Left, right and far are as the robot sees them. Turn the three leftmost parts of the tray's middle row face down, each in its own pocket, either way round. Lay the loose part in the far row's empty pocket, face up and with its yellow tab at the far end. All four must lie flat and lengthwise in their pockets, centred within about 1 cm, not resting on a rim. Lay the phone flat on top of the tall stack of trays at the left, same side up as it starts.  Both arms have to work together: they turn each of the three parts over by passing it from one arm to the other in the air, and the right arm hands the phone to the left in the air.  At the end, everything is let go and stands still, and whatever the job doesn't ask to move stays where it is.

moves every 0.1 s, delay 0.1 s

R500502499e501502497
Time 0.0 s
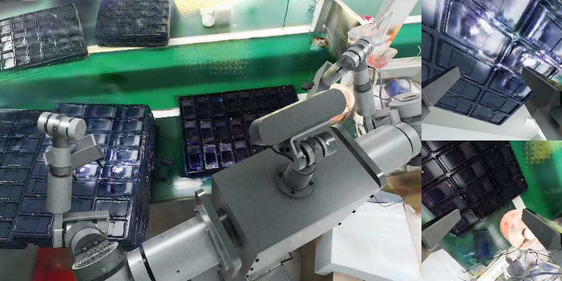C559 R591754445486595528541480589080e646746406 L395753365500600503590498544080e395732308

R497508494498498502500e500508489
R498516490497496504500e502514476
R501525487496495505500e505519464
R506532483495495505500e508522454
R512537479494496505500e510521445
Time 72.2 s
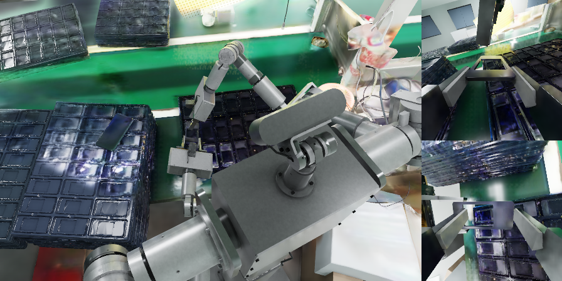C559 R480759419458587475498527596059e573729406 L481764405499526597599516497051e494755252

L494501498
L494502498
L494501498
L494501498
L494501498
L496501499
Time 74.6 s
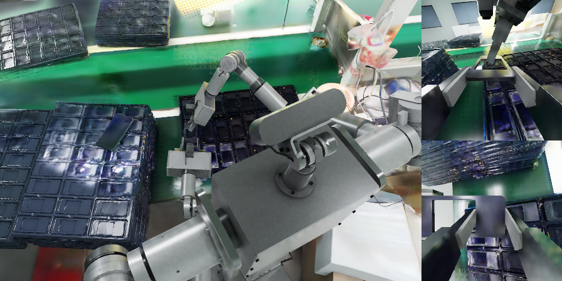C559 R478769421455586475497526596035e576734404 L480764404498525597600509500051e495755252

R500500500500500500491
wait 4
L500500500500500500530
L500500501500500500530
L500500500500500500514
hold
hold
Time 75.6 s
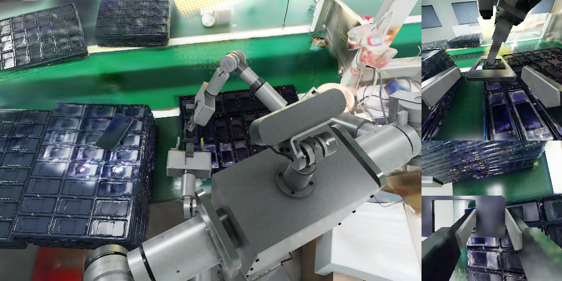C559 R478769421455586475497526596035e576733404 L480764404498525597600509500080e495755252

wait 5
R500502508e499496504
R499506521e499491510
R499506524e499489511
R500502513e499494506
R500500503
hold
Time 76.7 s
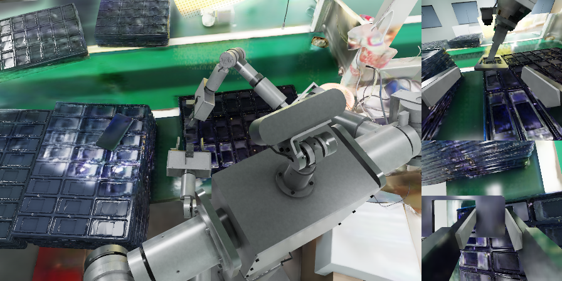C559 R478771428455586475497526596035e579732407 L480764404498525597600509500080e495755252

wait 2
R510513512507499500490e513509502
R533543534520495500490e541527504
R552564540528490499490e564537503
R549556524522490498490e557530501
R526528507508496498490e528513499
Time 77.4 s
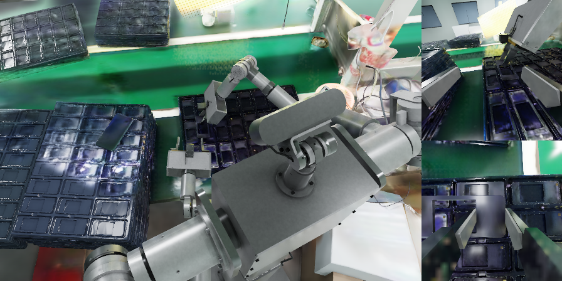C559 R491788441456590497487497599035e591739408 L480764404498525597600509500080e495755252

R509509501
hold
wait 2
R496502501500500499490e494497501
R490506504500501497490e485493502
R488506504500501497490e483492501
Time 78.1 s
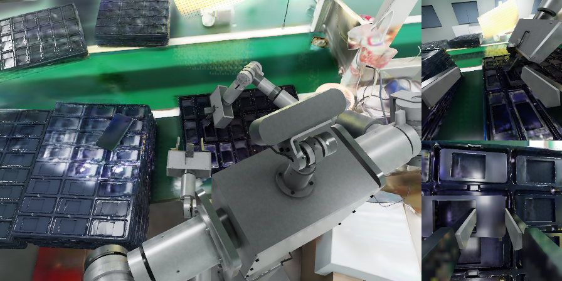C559 R494794443459591500485493599035e596742408 L480764404498525597600509500080e495755252

R493502501e491496500
R498499499
hold
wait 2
R500503501501500499490
R500506502
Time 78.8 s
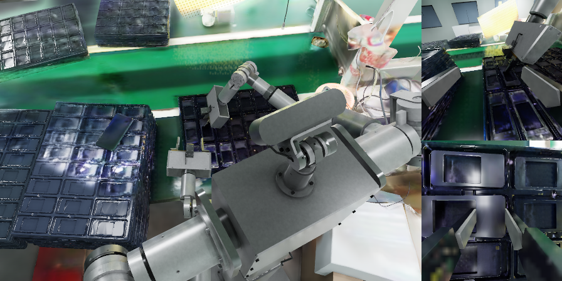C559 R492795444460592501486493599035e593741409 L480764404498525597600509500080e495755252

R500504501
hold
hold
R500501500500500499514
R500501500500500499507
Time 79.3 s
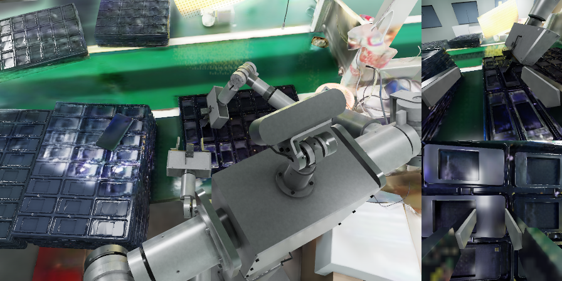C559 R492796444461592501486493599039e593741408 L480764404498525597600509500080e495755252

hold
hold
hold
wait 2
R500494500
R500488500
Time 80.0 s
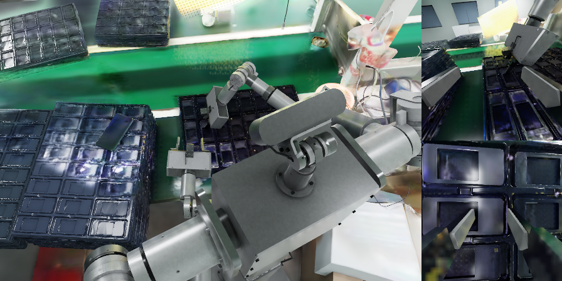C559 R493796444462592501485493599042e592740409 L480764404498525597600509500080e495755252

R500486501500500500480
R501486501500500500480
R500492501501500501494
R500498501
hold
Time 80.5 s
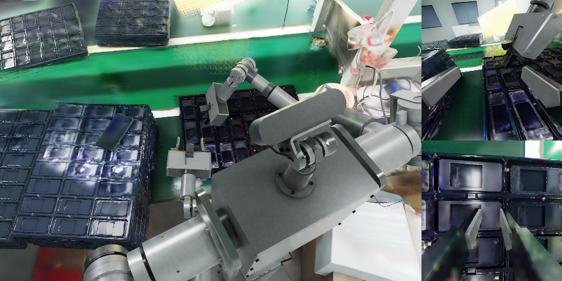C559 R492790444461592502485492598023e592740409 L480764404498525597600509500080e495755252

hold
hold
R509502491498500499500e504508492
R534506474495500499500e516527471
R557510467494502499500e527539455
R553512475495504498500e525532460
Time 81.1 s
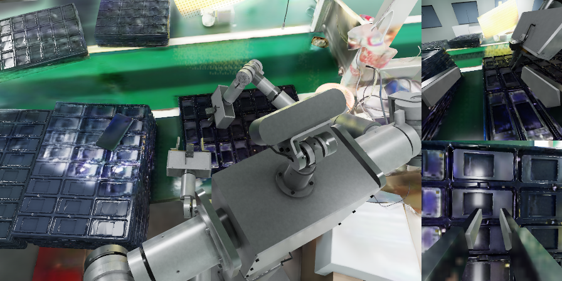C559 R505791436462593497485497599023e596745403 L480764404498525597600509500080e495755252

R525508488497502499500e512514481
R505503497
hold
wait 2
R498503502
R496506503500499499500
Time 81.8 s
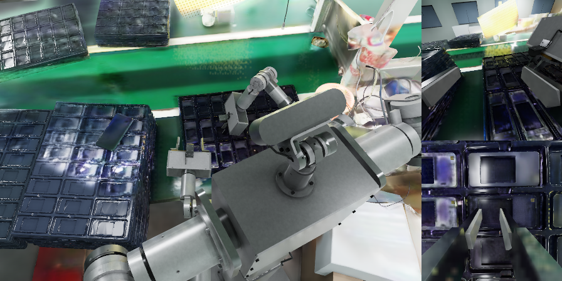C559 R512794433464593495487500599023e601752395 L480764404498525597600509500080e495755252

R497507503
R497507504500499499500
R498505502
R499503501
R499503502500500499500
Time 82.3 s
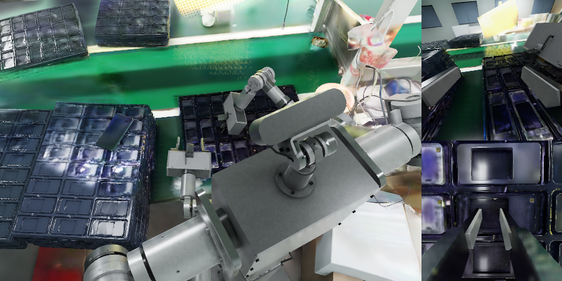C559 R511797435465594495486500599023e600751396 L480764404498525597600509500080e495755252

R499503502
R498502501
R499501500500500499523
R500500500500500499523
R499500500500499500507
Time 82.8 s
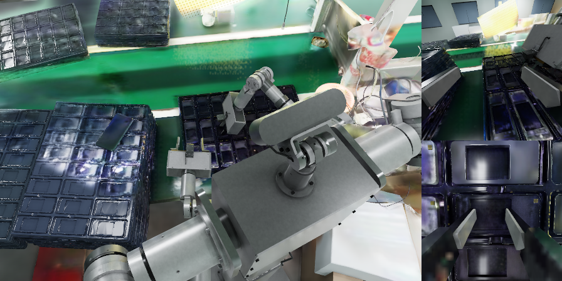C559 R510798436466594496486500599038e599750397 L480764404498525597600509500080e495755252

R500500499499500500507
R500500499500500500507
R500497500500500500507
R500494499500500500507
R499490500500500500507
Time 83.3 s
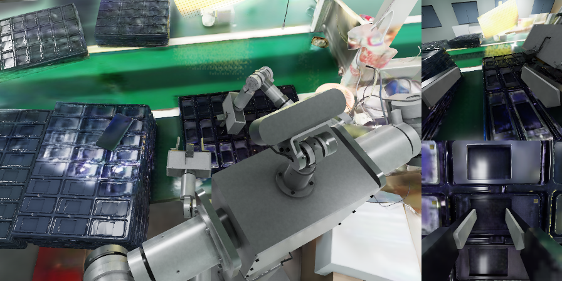C559 R511797435467594495486500599038e598750397 L480764404498525597600509500080e495755252

R499488500500500500507
R499488501500500501507
R499488501500500501507
R500493501500500500507
R500498500500500500507
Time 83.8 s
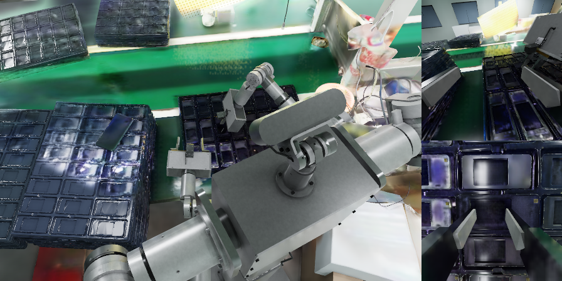C559 R511793435467594495486500599038e597749398 L480764404498525597600509500080e495755252

R500500500500500500507
R500500500500500500507
R500499500500500500507
R490493497498501501507e492496502
R465477488492505503507e473486505
R440457476486508505507e454474506
R430445466484507505507e446466505
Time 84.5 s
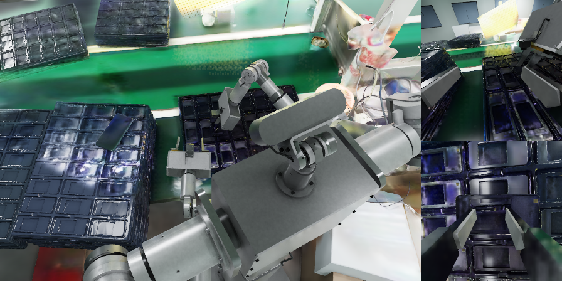C559 R501786432464593489492509599038e591745399 L480764404498525597600509500080e495755252

R438446464486505504507e451466502
R459462472491503502507e468477499
R483484488497500501507e486490499
R496496498500499501507
R500499500500500500507
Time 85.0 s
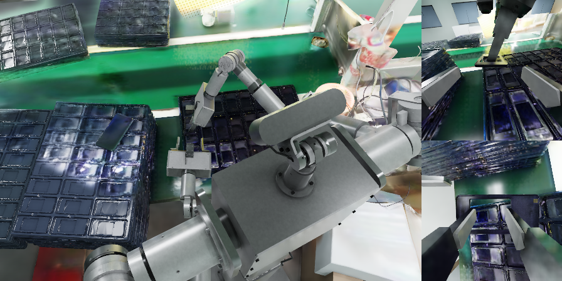C559 R479767419458587476498526597038e573734400 L480764404498525597600509500080e495755252

R500500500500500500507
R500500500500500500507
R500500500500500500507
R500499494500500500507 L500500500500500500494
R500498488500500500507 L500500501500500500494
R500498488500500500507
R500498489500500500507 L500500500500500500493e484507499
R500497487500500500507 L500500500500500500493e480509498
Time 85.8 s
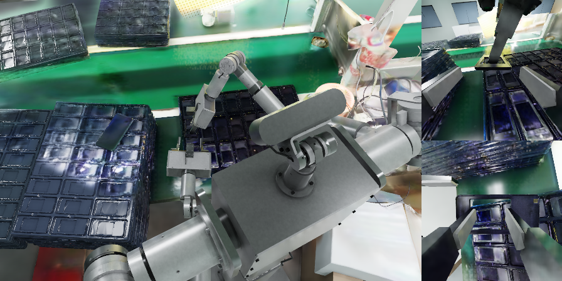C559 R480766415458587476499526597038e573735398 L479764404497525597600507501071e494755252

R500497488500500500507e504502501 L501500500500501501491
R499498490500500500507e505501504 L500500500500500501493
R500499496501500500507 L499500500500499500478
R501500500500500500507 L500500500500500500479e485506500
R501500501500500500507 L500500500500500500492e484507500
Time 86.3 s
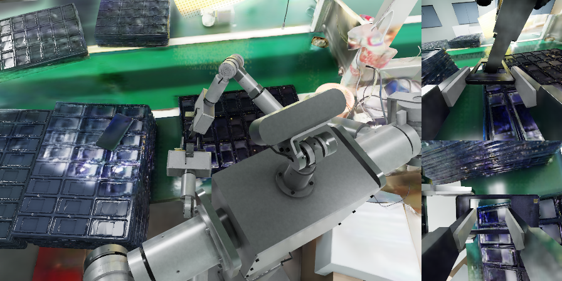C559 R479766410458587476499527596038e574736398 L480764405498525597600508500051e491756252

R500500501500500500507 L500500500500500501492
R500500500500499500507 L500500500500500500492
R500500500500500500496
hold
hold
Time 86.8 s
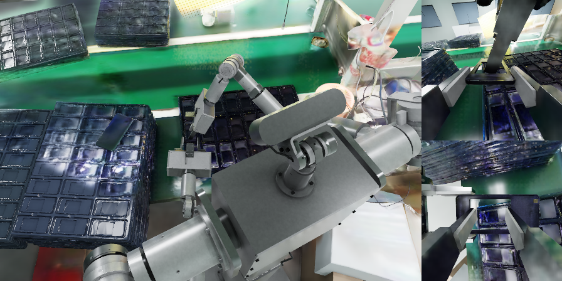C559 R479766410458587475499527596035e574736398 L480764404498525597600508500051e488758251

hold
hold
hold
R500495502
R500490504
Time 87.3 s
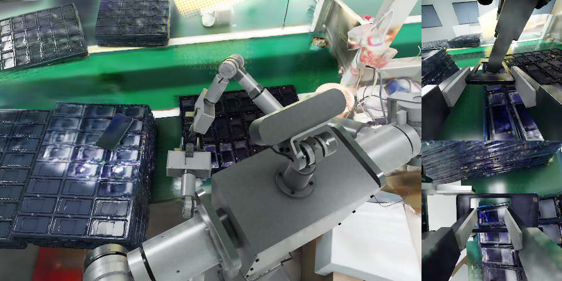C559 R479765410458587475499527596035e574736398 L479764404498525597600508500051e487758251

R499488504
R499492502 Le482507501
R500493503 Le477508501
R501493504
R501492504
